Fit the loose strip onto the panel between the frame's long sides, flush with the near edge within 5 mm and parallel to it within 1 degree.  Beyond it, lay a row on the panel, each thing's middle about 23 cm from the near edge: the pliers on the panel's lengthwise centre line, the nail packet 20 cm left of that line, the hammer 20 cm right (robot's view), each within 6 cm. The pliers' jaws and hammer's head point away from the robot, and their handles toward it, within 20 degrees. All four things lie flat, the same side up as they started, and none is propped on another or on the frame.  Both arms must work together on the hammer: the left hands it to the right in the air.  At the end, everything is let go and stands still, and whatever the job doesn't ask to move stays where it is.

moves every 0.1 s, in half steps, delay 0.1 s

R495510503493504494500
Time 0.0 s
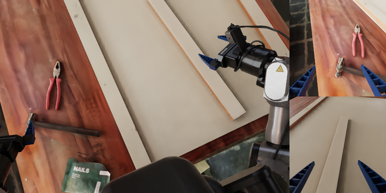C575 R559699355443559557572502569101e595678254 L391702285490561579599499513101e432690186

R488522505486508488500
R473536508478512480490
R469548511469516474491e516462553
R462548511470514472488e514452569
R470552511470514470493
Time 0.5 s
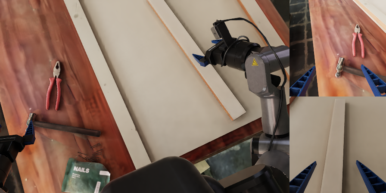C575 R555708357460577550581504559091e596674262 L391702285490561579599499513101e432690186

R473538508477510478493
R477520511485506486500e490466551
R490508506494504492500e505472528
hold
hold
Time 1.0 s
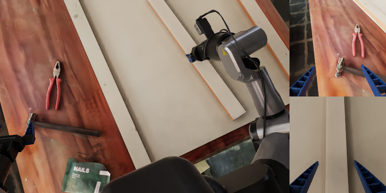C575 R551715359475588540585500552083e594667274 L391702285490561579599499513101e432690186

hold
hold
R496516507
R490532514
R486540515e495494511
R486540515e497490514
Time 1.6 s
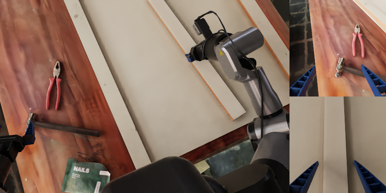C575 R549720361475588541585500552083e592668274 L391702285490561579599499513101e432690186

R495530511498500500491
R494520507498500500491
R495508505500500500460
R496504501500500502460
R498502500500500502460
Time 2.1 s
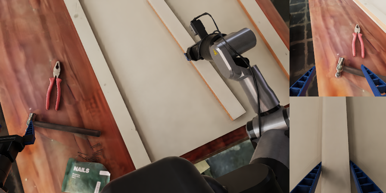C575 R548724363476588540585500552060e592666276 L391702285490561579599499513101e432690186

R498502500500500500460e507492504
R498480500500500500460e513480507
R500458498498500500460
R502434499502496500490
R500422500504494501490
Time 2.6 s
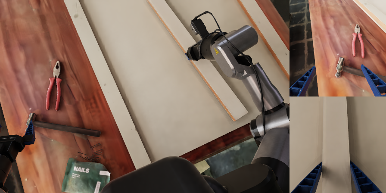C575 R549720361476589538585501552058e594663277 L391702285490561579599499513101e432690186

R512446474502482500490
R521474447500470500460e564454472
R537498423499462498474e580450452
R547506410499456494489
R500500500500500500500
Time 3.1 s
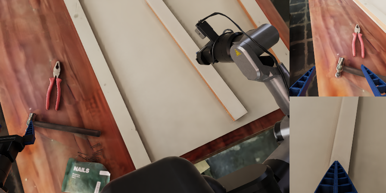C575 R552710350466588533569500573000e605655273 L391702285490561579599499513101e432690186

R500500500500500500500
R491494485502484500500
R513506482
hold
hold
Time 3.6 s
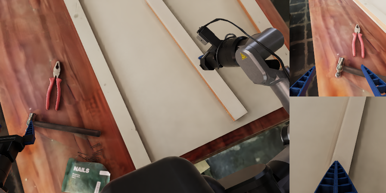C575 R553711348465588531565499576000e608653270 L391702285490561579599499513101e432690186

hold
R500504510500510500522
R497510520500520502522
R490518535500528502540
R488524542500536502540
R485518535500530502540e478506523
R486512523500520502531e485498519
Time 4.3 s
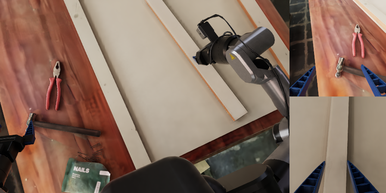C575 R552714355473588538581500558058e604656273 L391702285490561579599499513101e432690186

R497504514500508500518
R497500505500500500506
hold
hold
hold
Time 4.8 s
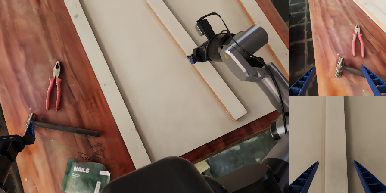C575 R551715357475588539584500554082e602656275 L391702285490561579599499513101e432690186

hold
R494516507
R490532514
R486540515
R484540517
R486530513500502500491
R490520508500502500491
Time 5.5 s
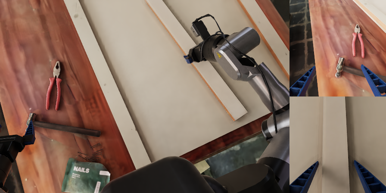C575 R549723361475588539585500553080e598659277 L391702285490561579599499513101e432690186

R495508505500500502460
R498504501500500502460
R500500500500500500460
R500500500500500500460
R500478502500500500460
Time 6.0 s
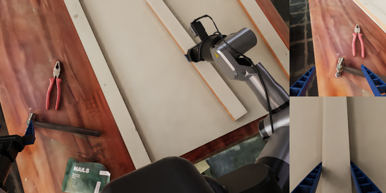C575 R549725361475589539585500553058e597659278 L391702285490561579599499513101e432690186

R500456502500500500460
R500434500502498500490
R500422498504494501490
R511444474504482501490
R522468452502472499490
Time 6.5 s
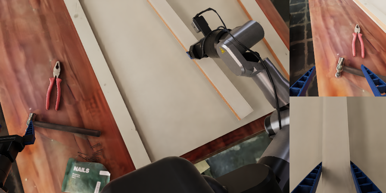C575 R549714359473589538582501557058e601655277 L391702285490561579599499513101e432690186

R536494427499462496490
R539498417500456498490
R542500411500456498490e558460438
R543502410500456498490e550462438
R543502410499454496490
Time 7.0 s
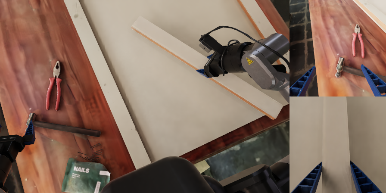C575 R557712337461589524551499586058e614647264 L391702285490561579599499513101e432690186

R543502410499456496490
R541500409499456498490
R541502407499456498490
R539502409499456498490
R537502408499456498490
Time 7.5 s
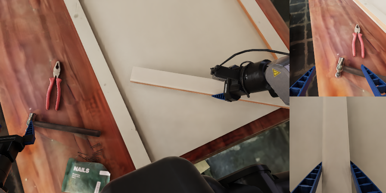C575 R567712314457590505510499599058e622642250 L391702285490561579599499513101e432690186

R537502408499456498490e519462457
R537502406498454500490e518454459
R539502409497456497490
R536502410497458497490
R525500432499468498490
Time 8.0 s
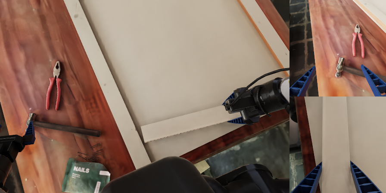C575 R575713293459591489472500596058e625636241 L391702285490561579599499513101e432690186

R518500451499478498490e506456485
R510498478500488500490e505460497
R507500487
hold
hold
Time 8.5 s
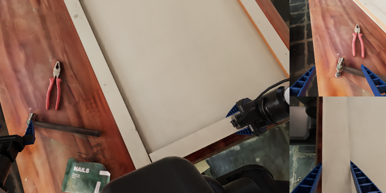C575 R578713285462591483459500591058e626631237 L391702285490561579599499513101e431690186

hold
R499512504 L502504500497510503500
R499524506 L504506501494518507500
R498532508e501484523 L505510503489532510492e431464477
R496532507e500482527 L509514504486542513492e411450476
R498522500 L504520501483546519489
R493510494 L507520504484548517493
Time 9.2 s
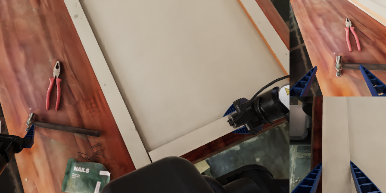C575 R577720285462591482459501591058e625629241 L393705285507568573598510482092e417681184

R490502500 L509516506484550517490e424440516
R488500497 L507514504484550517493e425432519
R492506498 L506516501481550518491
R494510499500500502490 L507516504482548516494
R494514499499500506490 L509514506484550517491e455442549
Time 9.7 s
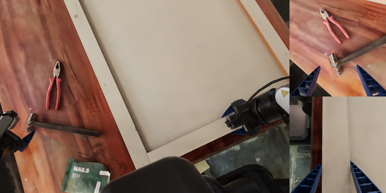C575 R577721285462591483459501591058e625629242 L396709286526580554577517438078e402668191

R494514499496500507490 L507514506484548517493e459438550
R496512499e498502510 L503516503484548517490
R498510500 L509516504484550517493
R498508500499500504490 L509512506484548517491
R500508502 L508512508486548517493e486442565
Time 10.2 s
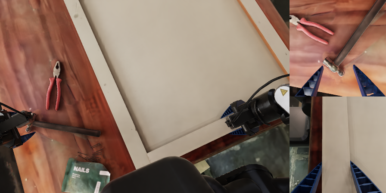C575 R577724285459589481459501591058e625630243 L398714286532590530543515411065e396657205

R500504502 L505514505483550519490
L503514505483550519493
L507512506484548517491
L505512503486544515494
L503508503489532512495
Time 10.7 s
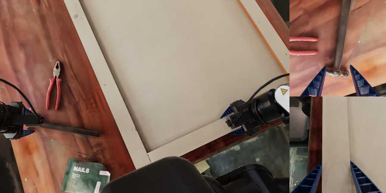C575 R577725286459589481459501591058e625631244 L400718287525597504498505400050e396645221

L503504503492522508500
L501502502497510505500
hold
hold
hold
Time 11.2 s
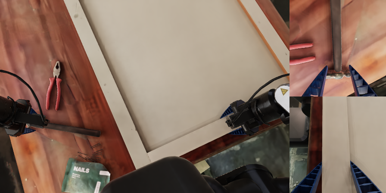C575 R576724286458589481459500591058e625631243 L401719287520598497484500401047e398642227

hold
R500500500500500500525 L500514502
R500500500500500500525 L500528502
R505488503500500500521 L500538500
R513476505 L499538498e507500512
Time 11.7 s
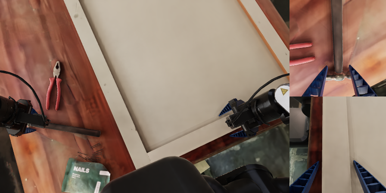C575 R576724286458589481459500591080e625631243 L400722288520598497484500401047e399643227

R520466509 L500530498499502498490e504490509
R524460510 L496518499498502500490
R507464514501502502500 L498508501500500502460
R491470518e499476512 L502502500500500500462
R466474523500502508495e498478526 L502500500500500500476
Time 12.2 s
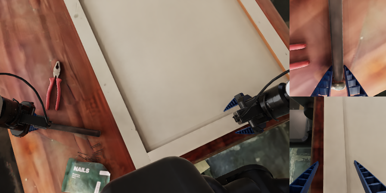C575 R578715288456588481460499591082e625628243 L400727288520598496484500401022e400642229

R450476529501502513495 L500500500500500500481e497482503
R435474538503504515493 L500478500500500500481e492468500
R427470544503504515495 L498456500500500500481
R424468543504504517493 L509442506
R422468543504504517495 L516438510
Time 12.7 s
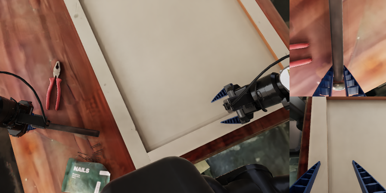C575 R563708296444581484463493593073e624627250 L400722287520598496484499401020e399638229

R422468543502504517494 L546454522505496497490
R421468545502504517500 L571474532507492496490e499470504
R423468545504504517493 L599486541510490494490e505478514
R423466545504504517495 L606484546509488496490
R421466545504504517493 L616486549510490494490
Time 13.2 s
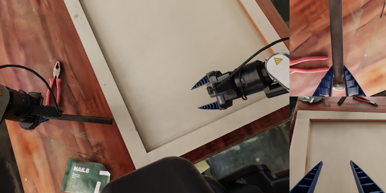C575 R541699308430570488469486594062e620631261 L419714296523597504493505400020e399633231

R419466544504506519495 L620488550510490492490
R419466544504506519493e476550531 L620488548510490492490
R419466544504504519495e472552532 L621488546510490494490
R420466542504504519493 L621486546510490494490
R422468541504504517495 L621486546510490494490
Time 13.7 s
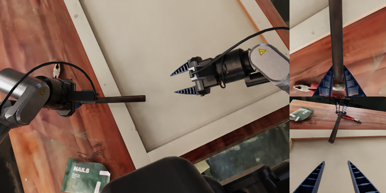C575 R520690318419558493477480595051e614640269 L448711309526595515506514401020e407634240

R436480536503504515495 L620488548510490494490
R447492530501502513500 L621488546510490492490
R466512521501502506500 L611488544510490494490
R477524511 L603490542507490496490e560516539
R488528505 L577492529505492495490e549516528
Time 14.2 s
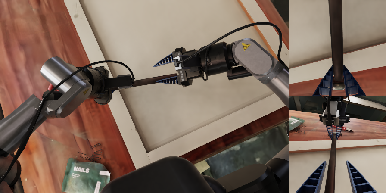C575 R509689324414551495480477595047e608648274 L474708320528592526516522404020e417635249

R493528504 L557496518503494495490
R497518505 L522500510
R499508504 L510500502
L500500500
hold
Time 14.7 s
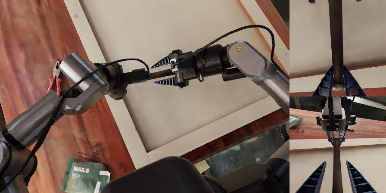C575 R508693325414550495480477595047e606651275 L483707323529591529520524405020e424637253

hold
R497516505502500500500
R492532508
R488540507502500500500
R488538507504500501500
R490528506501500502491
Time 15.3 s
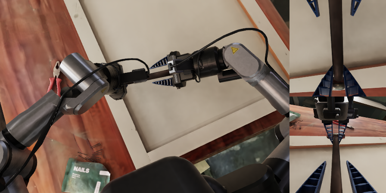C575 R506699326414550496480474595047e604654275 L484707323529591529520524405020e424636253

R493518504500500502491
R496508501500500500460
R498504500500500500462
R500500500500500500477
R500500500500500500480
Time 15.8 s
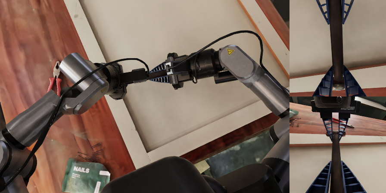C575 R505703327413550496481474595021e602657275 L483707323529591529520524405020e424636253

R500500500500500500480
R500500500500500500480
L500500498500500500535
L500500498500500500535
R501508502 L498478493500500500528
R503516505 L495458486500500500508
R526514511498510501490 L484458490500494498500
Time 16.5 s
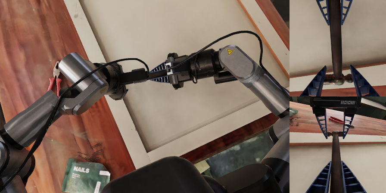C575 R505705327413550496481474595021e603657273 L483703322530591529520524405053e422635251

R548506516497520503490 L473472493501488496500
R584506527496534507490 L440500500502474492500
R610508531494542509490 L417520504503460486500
R628514533492548508490 L394534503504450483500
R630514534492548508490 L392534505507448481500e437542431
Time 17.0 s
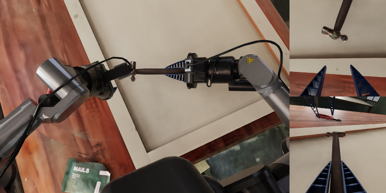C575 R523706334412545517507477597021e610657263 L470701323529588539544524413053e412635245

R630514534492548508490 L388538504504448483506e447544431
R629512536492550508490e515516423 L390538502505446481506
R631512536492552508490e507520428 L388536504505446481505
R631510536493552511490 L388536502505448481500
R631510536493550511490 L388536504505446481500
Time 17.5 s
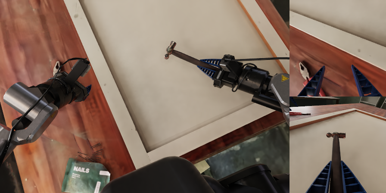C575 R558709344426540554554486583021e615659244 L439709326520579558585515450059e400644228

R629510536494550509490 L386538503505446481500
R629508536494550509490 L390536504504448483500e493538461
R629508536493548511490 L394534503504450483500e500540467
R620510533494544509490 L426528500503464486505
R608510530494542507490 L449522498500476492505
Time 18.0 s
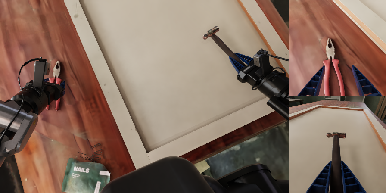C575 R591712354452539579585497553021e615661237 L413716328504574567600502492061e397650219

R571524519497528505490 L478512499499488496500
R543536510499516504490e478534505 L492506498
R515540506499506504490 L500504498
R502536507 L500504498
R499524506 L500504498
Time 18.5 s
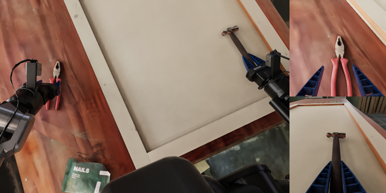C575 R601721356462540584591500541021e612666238 L410717328502574567600500497064e397651218

R497518503 L499504498
R498512500500500500526
R498506500500500500526
R498504500500500500521
hold
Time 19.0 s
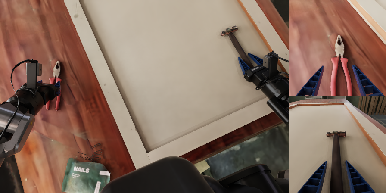C575 R601723356462539584591501541044e610668239 L410718328502575567600500497064e398652218

hold
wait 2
R500484500 L503514505
R500468500 L504530509
R498454500 L508538510
R497450497498500500500 L505538512
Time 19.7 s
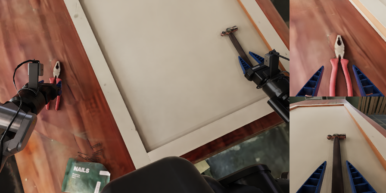C575 R601720357462539584592501540045e612666238 L411721329502574567600500497064e399653220

R476462496492504506500 L504528509500500500491
R456476495489508512500 L502518507500500500491
R424486492483512519500 L501508504500502500460
R407488492478516523500 L501504502500502500460
R392490488475516525500 L501498502502500500460
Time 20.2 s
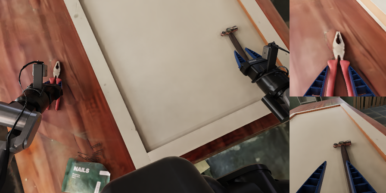C575 R588711357466543584594520527045e619651241 L411727330502575566600500497040e401656222

R390490488473516524500 L501498502502500500462
R388490487473516526500 L502476500500500500462
R389484491475516527500 L502454500500500500462
R386482493475518527500 L509434506502502500490
R386478495475518525500 L519428507504504501490
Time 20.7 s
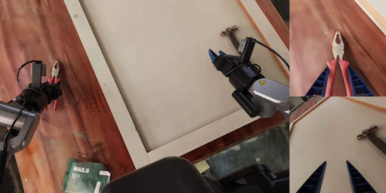C575 R565709355470553579589545504045e621632259 L411723329502575566600500497039e400654221

R385474489471514518500 L551446500504510501490
R387472483468510513500 L577466496503514503490
R390466477464506506500 L609478492503520503490e513522505
R394470470459504500500 L624480491503522503490e520528511
R395468468460500496500 L632480489503522503490
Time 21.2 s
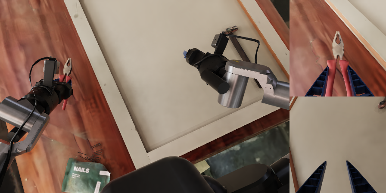C575 R540706349474574562584549476045e611631276 L429714328508575566599502486039e400653222

R398470469460500494500 L629480486503522503490
R403472468458500494506 L633478487503524503490
R403472466458500494506 L630478489503524503490
R405474467456502493505 L632478489503524503490e546526538
R406476465456502493500 L633478487503522503490e554528542
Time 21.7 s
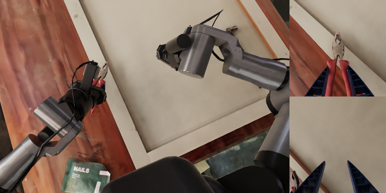C575 R515701338482596523586527456052e586638294 L464710323519575563593506465039e409658230

R413478468462500495500 L627478488503520503490
R421480468464500495500 L618480490505520503490
R446486478474502496500e423474518 L588482493504516501490
R460490486482502498500e448472512 L561486494502512500490
R484494498492500498500 L527490500
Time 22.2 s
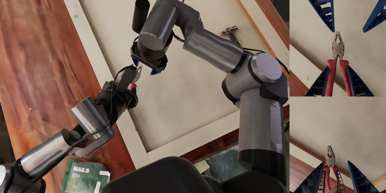C575 R499698331486599496586510450053e564637302 L489707320527575561587508452039e419662238

R494498499 L510494502
L501494504
L501494504
L501496502
hold
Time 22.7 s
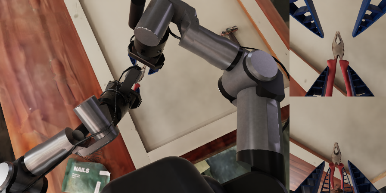C575 R498697331486599495586509451053e561636302 L490707320527574561587508451039e420662239

hold
hold
R499516498502502500500
R495532495503502503500
R494544492
R497544495503500503500
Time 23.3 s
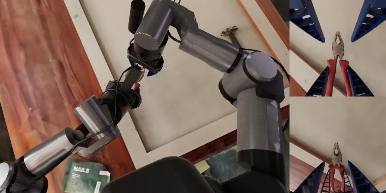C575 R497702330485599496586511450053e562638302 L491707320527574561587509451039e420662239

R495532495503500503493
R497522495500500502493
R498512500500500500460
R500506500500500500460
R498502500500500500468
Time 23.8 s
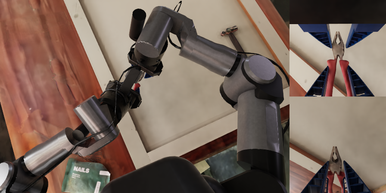C575 R496707330484599497586512450031e563641301 L491707320527574561587508451039e420662239

R500502500500500500473
R500502500500500500473
R500502500500500500473
L500498502500500500534
L500498502500500500534
R500510500 L496478493500500500529
R500516502 L495464480498500501509
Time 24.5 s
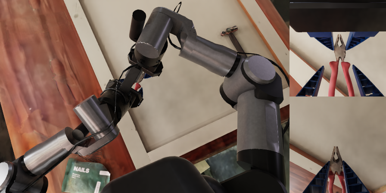C575 R497708330484599497586512450029e564641301 L491705320528574561587508451071e419660239

R523514508500488500490 L486458472496498499500
R548508514499476498490 L477468466494498499500
R584504529499464494490 L452496443483498494493e445474470
R605506534499454494490 L432520424474496489493e430474448
R619506535500452492490 L413532411468494488488
